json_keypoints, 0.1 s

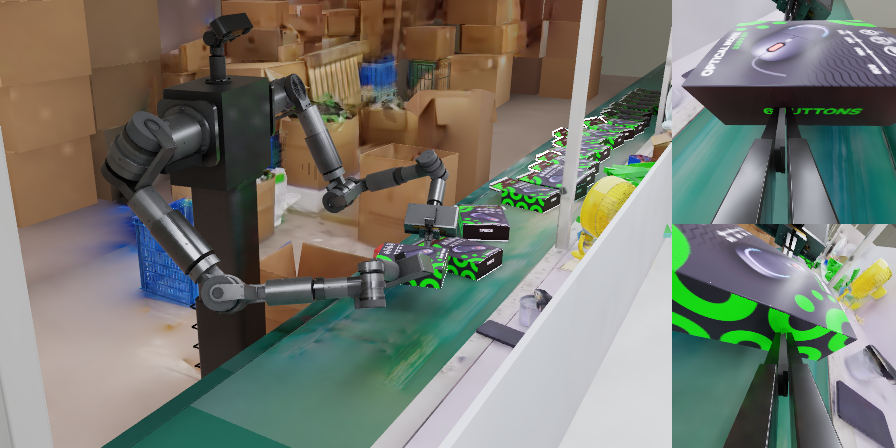R 560 -18 129, 13 89 -43, 90 8 43, 0. L 546 171 125, 8 -86 -50, -100 -10 0, 0. Camera 951 -1672 888, -33 88 -34, 94 35 0
{"right": {"points": [544.1, -125.1, 180.0, 550.7, -18.5, 124.4, 568.7, -17.0, 133.0]}, "left": {"points": [535.7, 274.9, 185.2, 535.8, 170.5, 125.1, 555.7, 172.4, 125.1]}}

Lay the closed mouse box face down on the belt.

{"right": {"points": [539.0, -138.7, 174.0, 543.8, -29.8, 122.9, 561.7, -28.3, 131.7]}, "left": {"points": [530.5, 262.9, 180.6, 529.7, 156.0, 125.1, 549.6, 157.7, 125.1]}}
